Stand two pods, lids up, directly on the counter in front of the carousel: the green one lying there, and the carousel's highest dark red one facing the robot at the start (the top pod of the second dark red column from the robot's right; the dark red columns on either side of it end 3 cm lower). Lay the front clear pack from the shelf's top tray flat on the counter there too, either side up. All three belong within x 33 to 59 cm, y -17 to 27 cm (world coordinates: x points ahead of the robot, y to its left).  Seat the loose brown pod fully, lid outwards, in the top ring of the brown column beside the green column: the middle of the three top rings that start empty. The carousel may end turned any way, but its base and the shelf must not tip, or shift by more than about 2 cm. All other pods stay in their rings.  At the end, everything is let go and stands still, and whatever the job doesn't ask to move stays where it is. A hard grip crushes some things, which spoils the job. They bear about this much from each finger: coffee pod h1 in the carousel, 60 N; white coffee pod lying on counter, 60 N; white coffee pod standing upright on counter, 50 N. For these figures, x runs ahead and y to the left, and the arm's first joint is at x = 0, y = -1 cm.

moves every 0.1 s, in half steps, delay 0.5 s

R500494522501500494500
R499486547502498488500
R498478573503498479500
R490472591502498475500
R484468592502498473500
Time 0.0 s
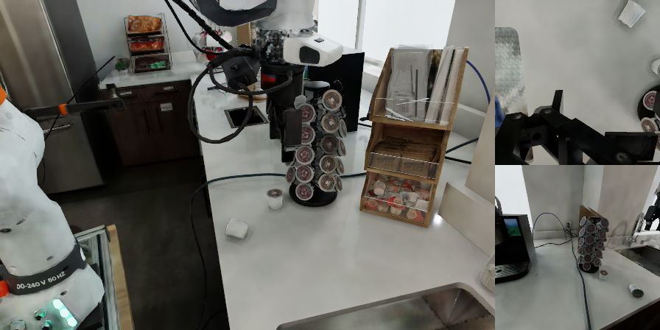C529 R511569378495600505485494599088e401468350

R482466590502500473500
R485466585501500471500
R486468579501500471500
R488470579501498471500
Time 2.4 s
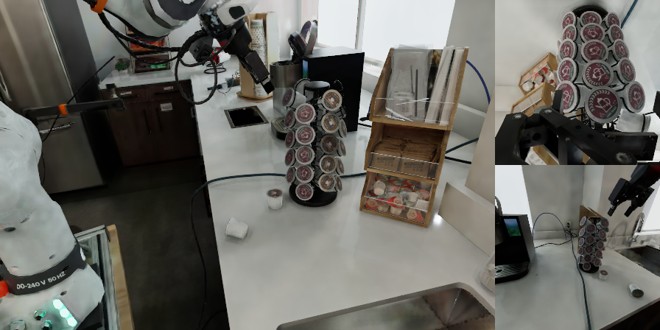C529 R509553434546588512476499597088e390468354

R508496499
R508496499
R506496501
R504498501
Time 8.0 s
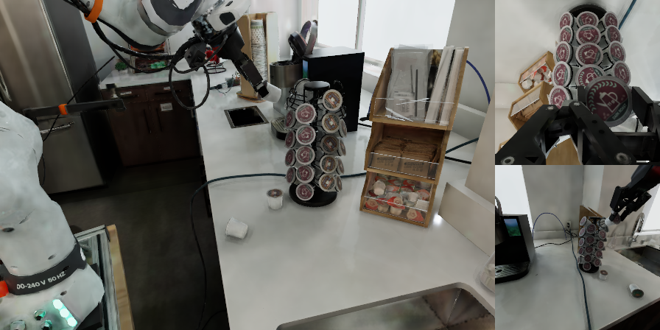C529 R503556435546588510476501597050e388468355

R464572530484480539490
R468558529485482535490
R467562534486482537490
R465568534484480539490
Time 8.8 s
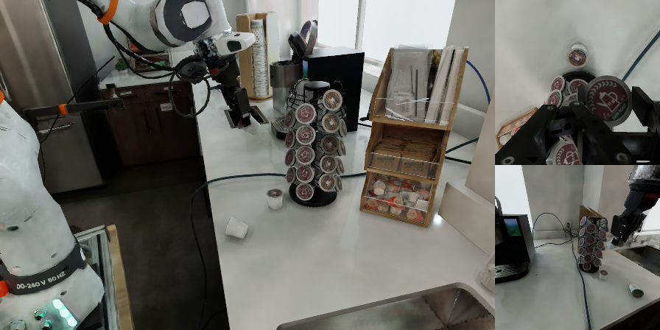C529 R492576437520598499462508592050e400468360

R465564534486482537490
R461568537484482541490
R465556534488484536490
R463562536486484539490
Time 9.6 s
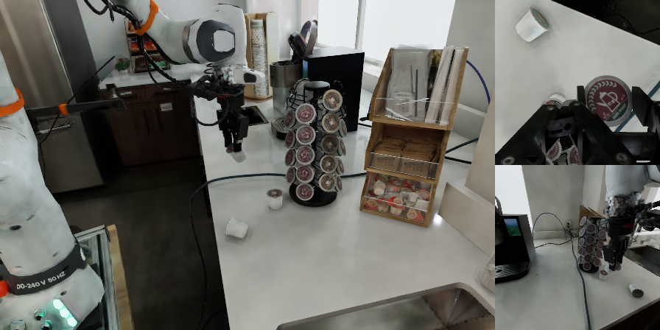C529 R482597441490598484447509584050e420473372

R467562532485484535490
R475564530489486530490
R480562528490488526490
R485556521491490522490
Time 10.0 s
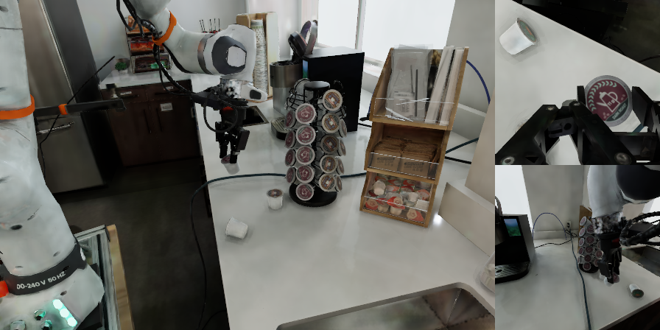C529 R477606443477594475440507580050e430479379

R489546518493492517490
R492538513494492513490
R496528511495494509490
R497522509497494507490
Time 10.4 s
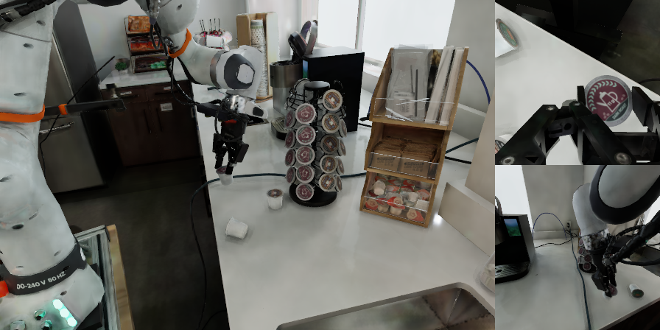C529 R473617446467589468435503576050e439487386

R499518506497494505490
R501518506496494503490
R501518506498494502490
R503522506498494502490
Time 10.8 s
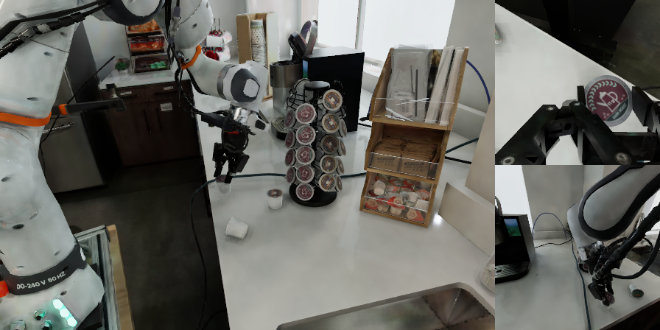C529 R471623447462586466434500575050e444492390

R505520505498494500490
R505516505498494500490
R507512505498494500490
R507508507498494500490
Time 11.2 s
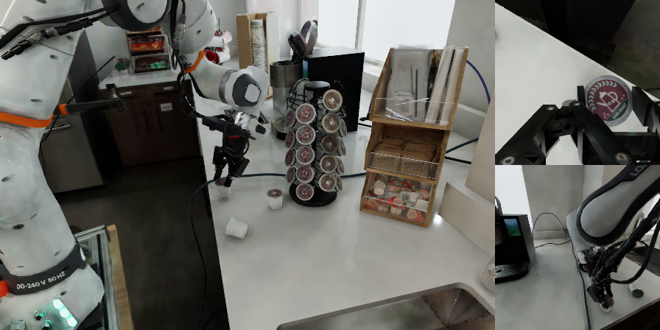C529 R471626447461585466434500575050e445494391

R507506507500494500490
R507506505498494500490
R505504503
hold
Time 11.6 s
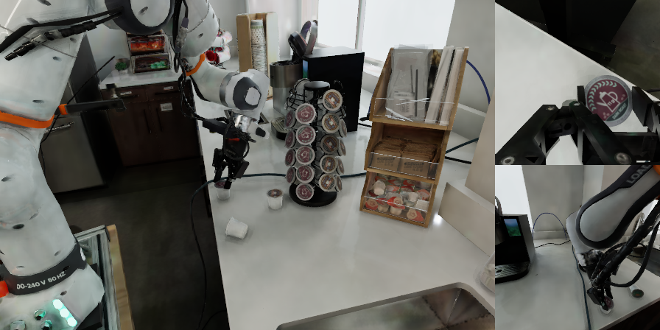C529 R470628447460585465434499575050e446496392

hold
hold
R499500496
R499500496
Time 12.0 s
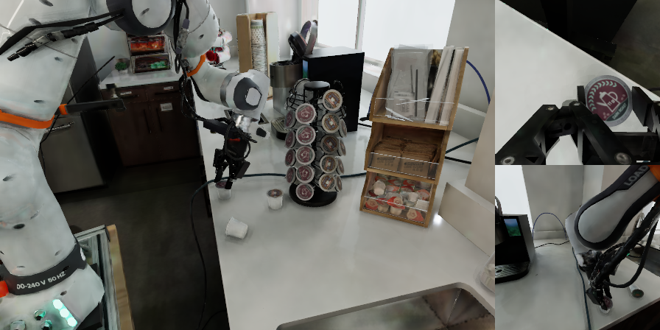C529 R471629448461585465432500574050e446496393

R499500496
R497500496
hold
R498502498500500500528
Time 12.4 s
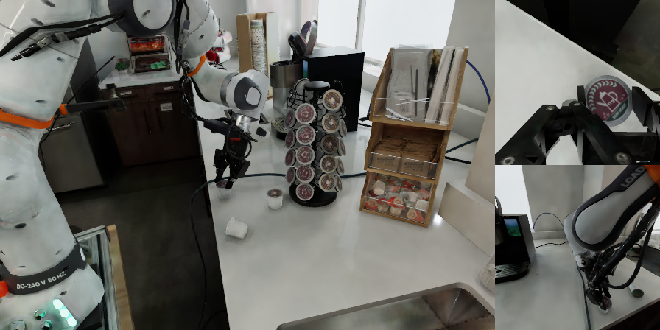C529 R471629448461585464431500573050e446497393

R498502498500500500528
R498500498500500500528
R500500498502500500520
R500496500502500498512
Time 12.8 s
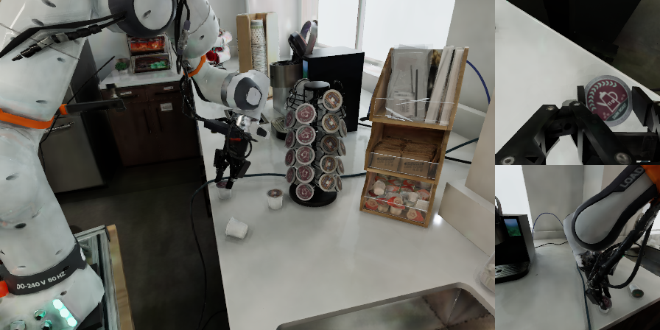C529 R471629448461584463431500573050e446497394

R500494500
R500494500
R500494502
R500494502
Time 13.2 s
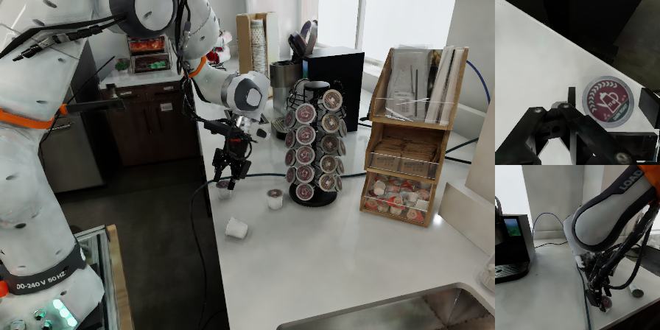C529 R471629448461584463431500573074e446497394

R500496500
hold
hold
hold
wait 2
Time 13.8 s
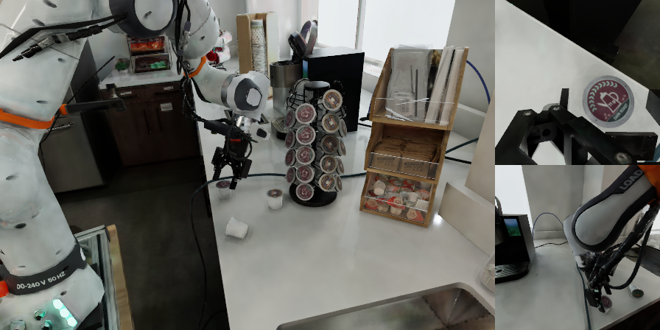C529 R472629448461584463431500573077e446497394

R500472500
R500444502
R508400501506490499500
R510366496508480501500
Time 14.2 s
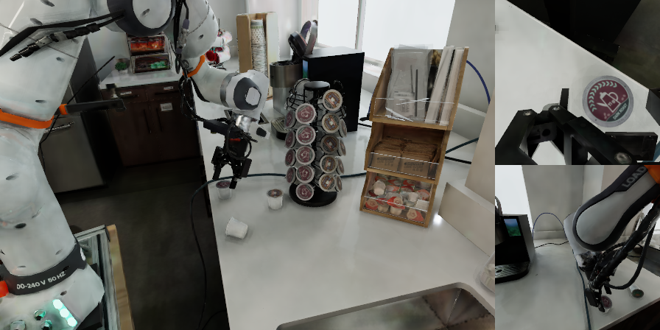C529 R471629448462585464431500573077e446496393

R515348493514468500500
R518342489518460499500
R522348484520456499500
R523354482520454499500
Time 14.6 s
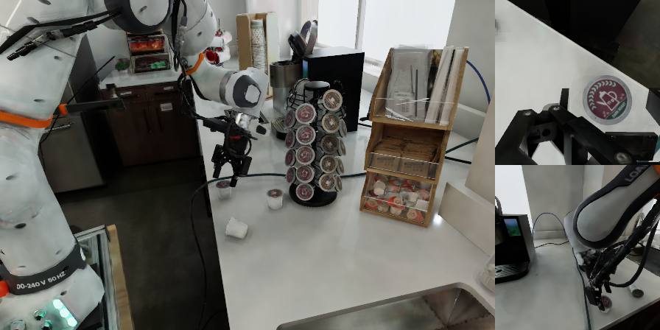C529 R472626448463586464431500572077e444495392

R523358482520452499500
R523362482520452497500
R524362484520452497505
R524362484520452497505
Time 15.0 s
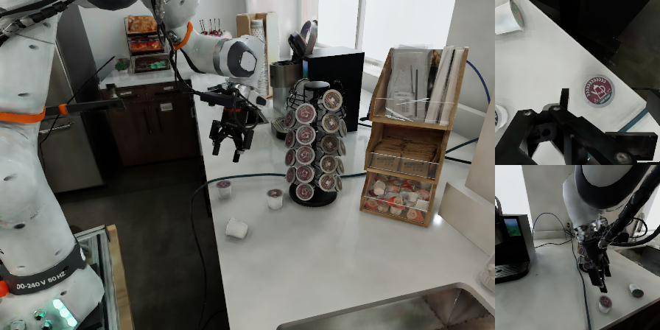C529 R476602450472590467419496558077e435484385

R530364485522450498505
R535366488522450498500
R555376491522452500500
R574386494523452502500
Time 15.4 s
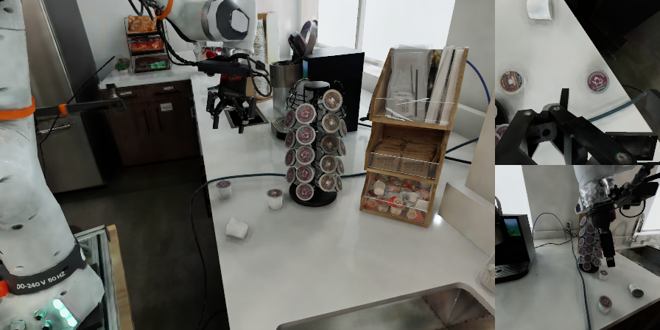C529 R481581449482594472407493536078e425476377

R587416498519460505500
R593446499517468507500
R594468503513474508500
R569486511510482511500
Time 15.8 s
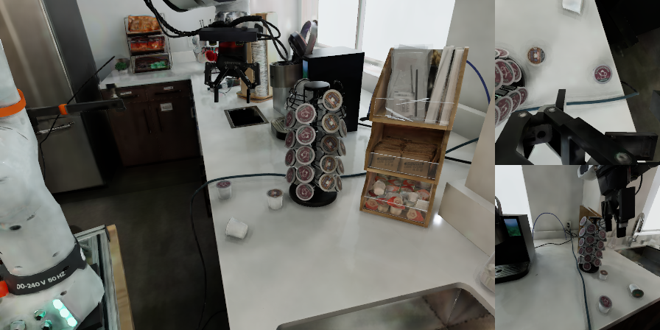C529 R486563447492597479401495514083e417472371

R574492518510484511500
R582496519511482508500
R596494517511482508500
R581496515511486506500
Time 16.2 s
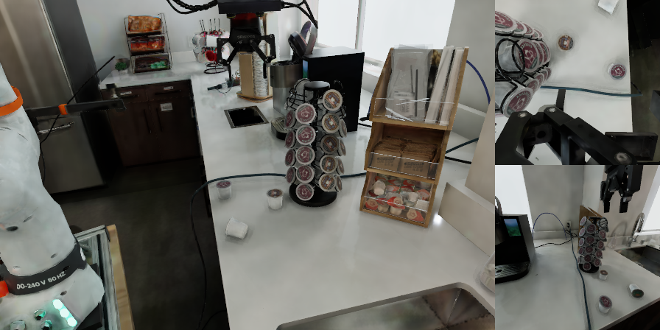C529 R500549444500599486400499492083e416471369

R587496514511486506500
R594496515511484506500
R600494516513482504500
R586498517511486504500
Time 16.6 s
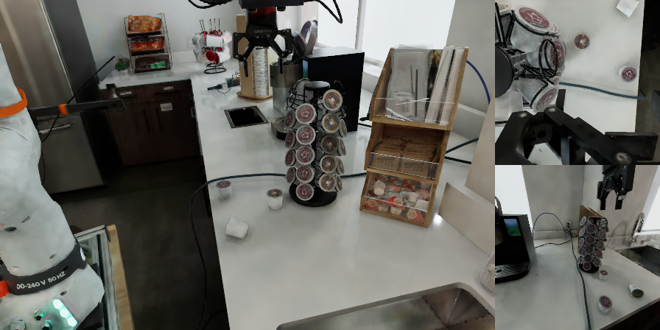C529 R510548443500599490401498483083e421473370

R579500515509486505505
R570502517509488507505
R563500516509488507500
R557502513507490507500
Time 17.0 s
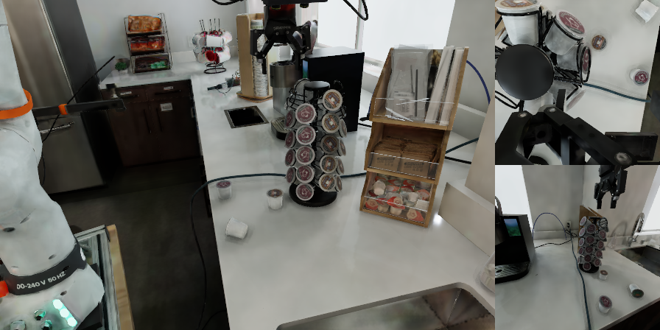C529 R522546442501600493403499476083e427475371

R548502510505492507500
R540502510505494507500
R534502511505494507500
R532504509505494507500
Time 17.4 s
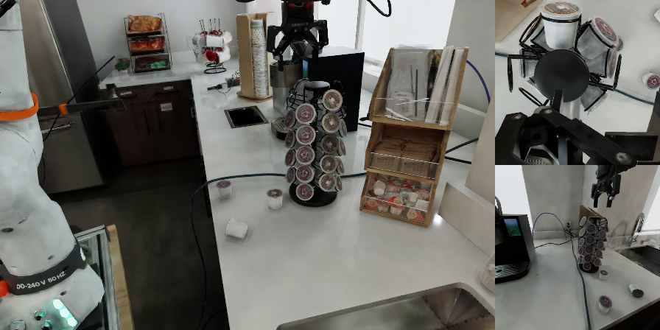C529 R530546443502600496404501471088e433478372

R530504507503494508500
R529504505503494508500
R525506506503496508500
R519506507503498508500
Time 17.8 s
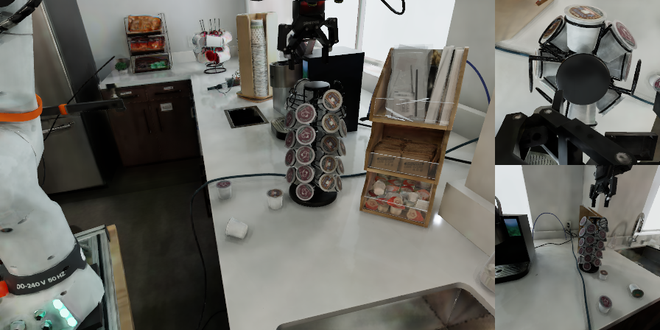C529 R536545443503600499405502468088e437480373

R515508506503498508500
R511508506501498508500
R509508507501498508500
R509506507501498508500
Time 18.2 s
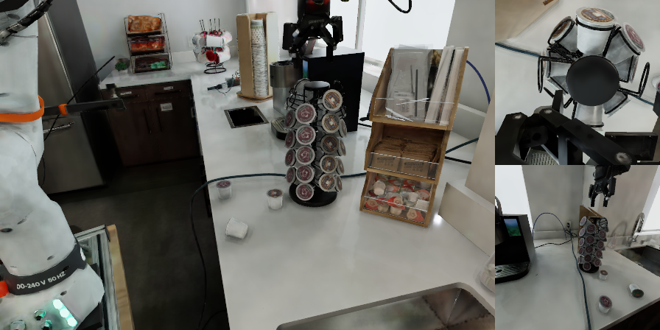C529 R539545443503600500406503466088e439482374

R511504508503498506500
R509500509
R506494509
R501492506
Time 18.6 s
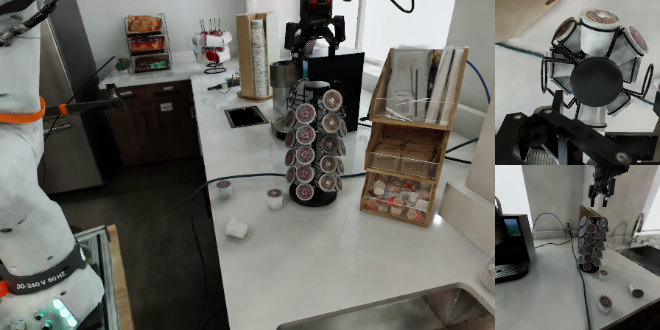C529 R539545443502600499406502465088e440483374

R498492502
R496496501
hold
R496502499
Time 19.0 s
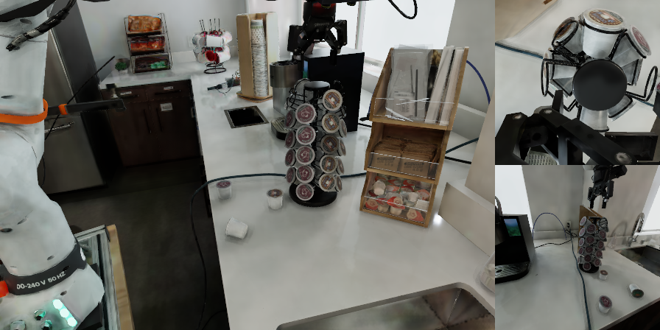C529 R541546443500600500407500464088e443484375

R497502496
R497502496
R497502496
R497502496
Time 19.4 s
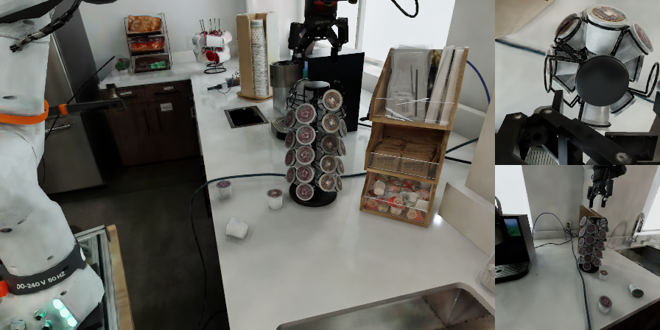C529 R541545444499600501407500465088e443485375

R496502499
R496502499
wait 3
R498496498
R500496498
hold
hold
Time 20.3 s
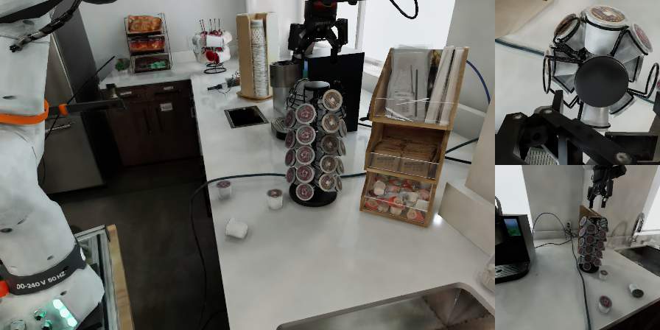C529 R541546444499600501407499465088e443485375

hold
R502502502
R503502504
R503500504
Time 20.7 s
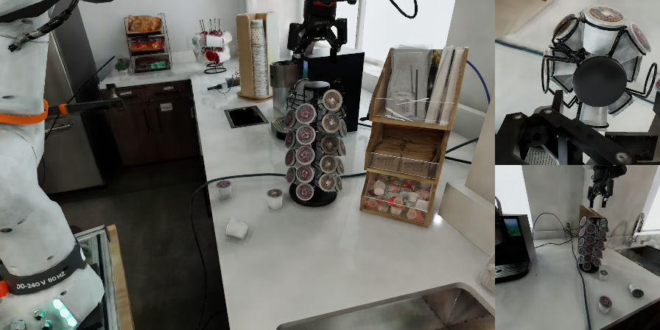C529 R541545444499600500407499465088e443484375

R503500504
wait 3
R502520502
R502540502
R502552502
R500556502
R500546500
R500536502
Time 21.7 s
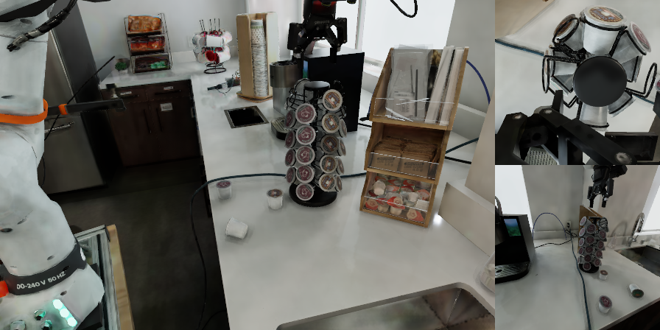C529 R541545444500600501407500464088e442484375

R500526502
R500518502
R500514502
R500510502
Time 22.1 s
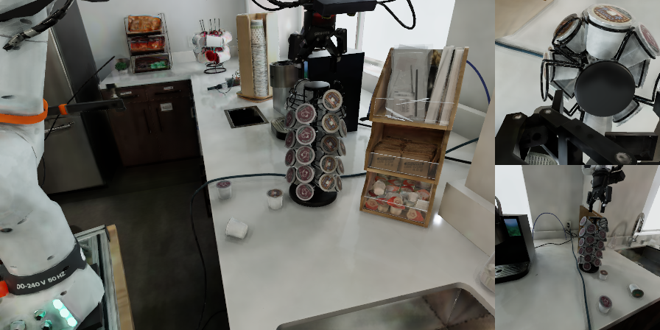C529 R541553444500600500407500464088e443484375

R500508502
R500504502
hold
hold
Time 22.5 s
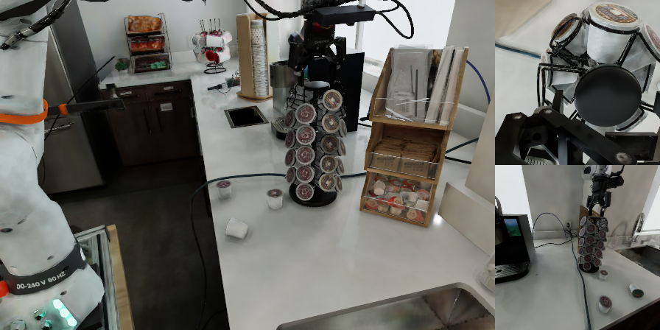C529 R541556444500600500407500464088e443484375

R500502500500502500460
R500502500500502500460
R500502500500502500462
R500500500500502500472
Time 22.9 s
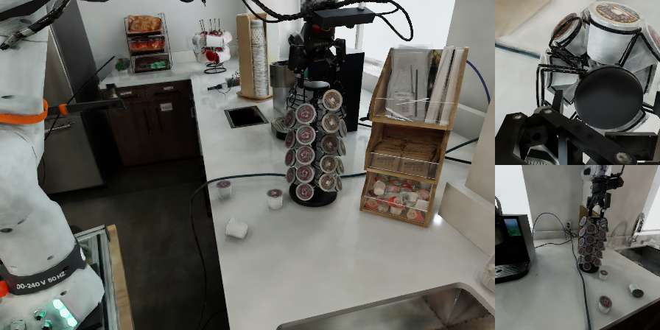C529 R541557444500600500407500464088e443484375

R500500500500502500481
R500500500500502500482
R500500500500500500482
hold
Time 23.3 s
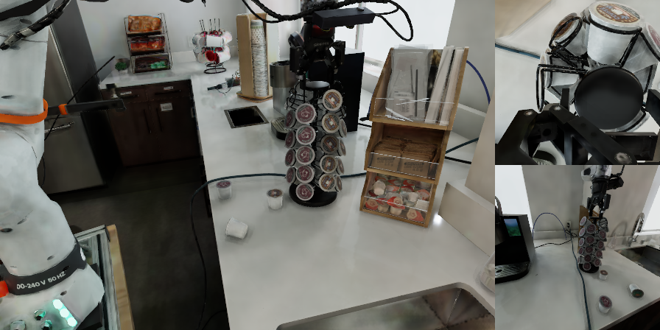C529 R541557444500600500407500464072e443484375

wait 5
R500500500500520500490
R500500500500542500490
R500500500500578500490
R500500500500604500490
R500500500500622500490
R500500502500630500490
R500500502500634500490
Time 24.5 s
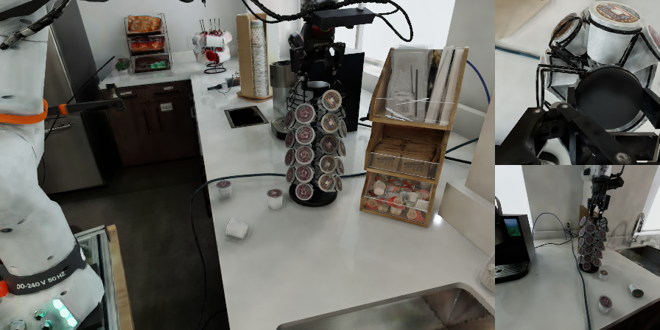C529 R541557444500600500404500472067e443484375

R498500502500636500490
R498500502500636500490
R498500502500636500490
R498500502498636500490
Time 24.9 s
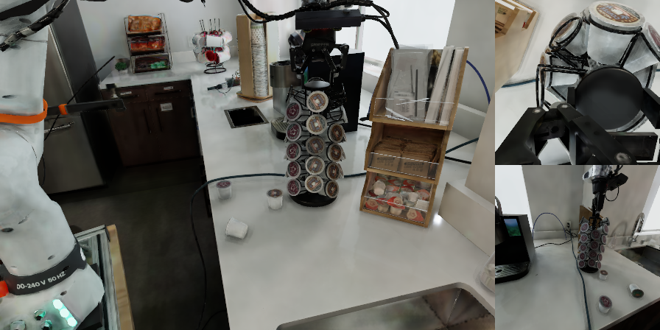C529 R541557444499600501404499529067e442484376

R499500504498636500490
R498500502498616500490
R498500502498594500490
R500502502500560500490
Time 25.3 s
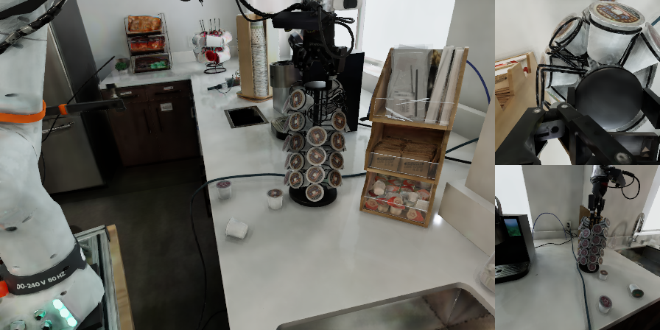C529 R541557444499600501447499585067e441484377

R500502502500532500490
R498502502500514500490
R498500502500506500490
R498500502498504500517
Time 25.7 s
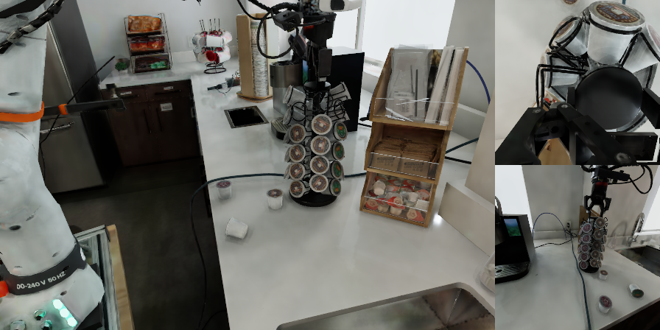C529 R541557444499600501501499600067e440484378

R498500502498502500517
R498500502498502500517
R499500504500500500510
hold
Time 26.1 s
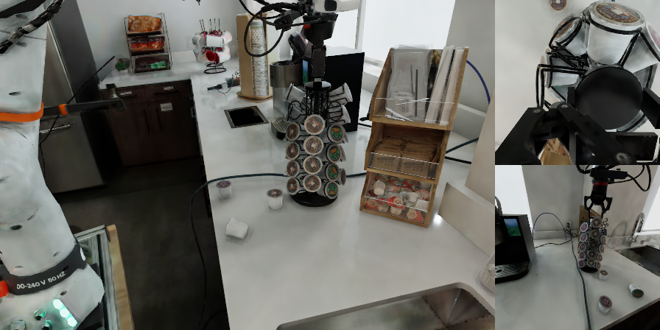C529 R541557444499600501520499598067e440484378

hold
hold
hold
hold
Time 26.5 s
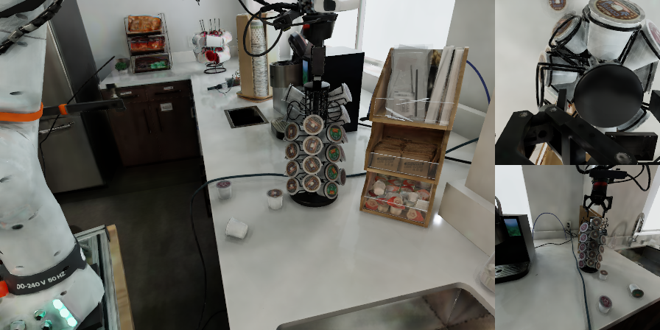C529 R541557444500600501521499598083e440484379

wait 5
R498474498
R496446499
R469440487500498498500
R441442473498494498500
R417452463498494498500
R397470452496492499500
R387484443496490499500
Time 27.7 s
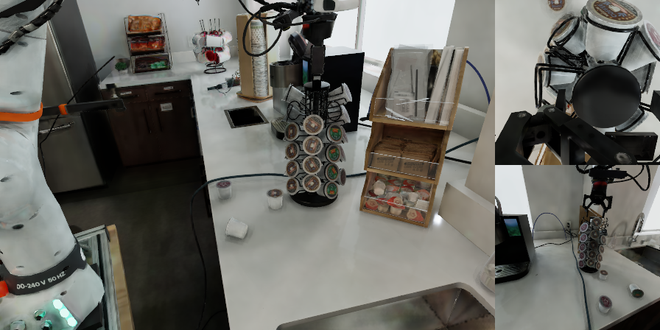C529 R541556444500600501521499598084e439483378

R387496439495490497500
R413502449497490494500
R413508451497490492500
R411512450497488492500
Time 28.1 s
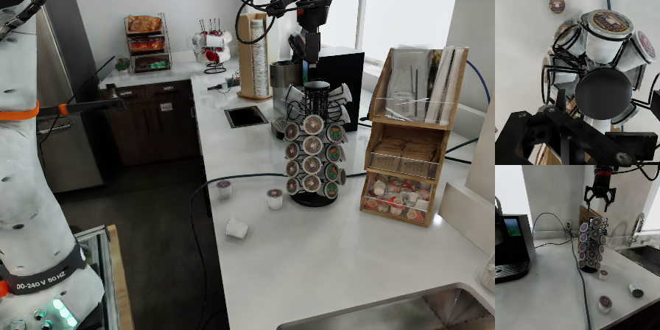C529 R535548443501600502520498598084e433479375

R402516447496488490500
R422512454496490490500
R428530457496488488500
R434548458494486489500
